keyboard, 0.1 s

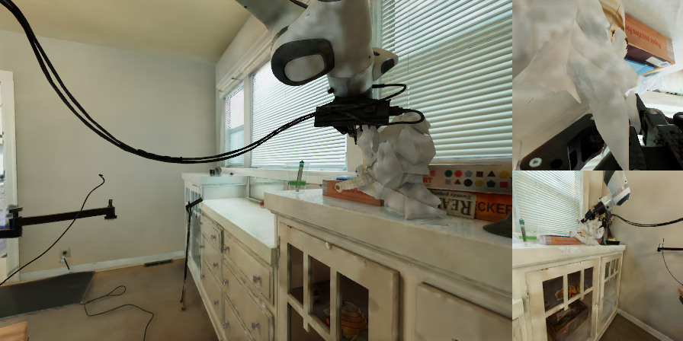R 263 -61 634, 39 59 71, -86 -3 50, 12. Camera 114, 0 3 100, 100 1 0

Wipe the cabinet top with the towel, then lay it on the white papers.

> a7 f14 w10 x12
